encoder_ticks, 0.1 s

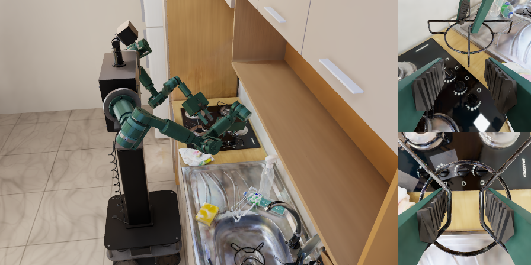R joints -38 87 68 -58 43 89 -52, 503 -18 146, 1 46 -89, 100 -3 0, 42. L joints 60 89 -46 -113 -6 85 -23, 406 88 180, 54 -54 -64, -70 -71 1, 45. Camera 124 -1615 1273, 11 82 -56, 99 -13 0
1615,3042,2818,1389,2537,3061,1461,42,2733,3066,1524,758,1980,3017,1791,45

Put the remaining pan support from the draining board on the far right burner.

1618,3046,2818,1394,2540,3060,1453,0,2728,3063,1523,760,1967,3012,1797,44
